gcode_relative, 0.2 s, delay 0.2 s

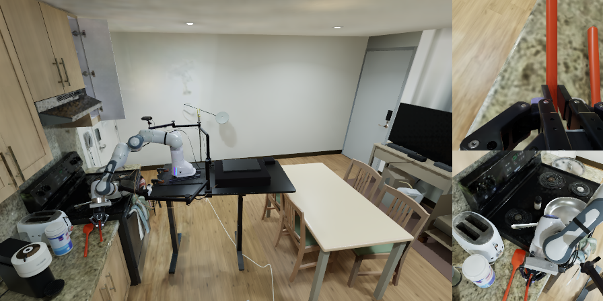R 508 524 75, -17 62 -76, 86 48 20, 14. Camera -328 1776 1212, -6 -91 -40, -100 6 0

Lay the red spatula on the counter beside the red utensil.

G91 G1 X0.4 Y-0.6 Z-9.0 A0.0 B0.0 C0.0 S0.0
